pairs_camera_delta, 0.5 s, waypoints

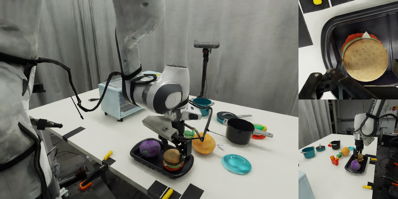R 93 214 664, 3 93 37, -63 -28 73, 82. Camera 494, -2 -93 -37

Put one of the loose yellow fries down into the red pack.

position x=-1 y=-12 z=-8 rotation rx=-0.4 ry=+0.0 rz=+0.0 grip=-1
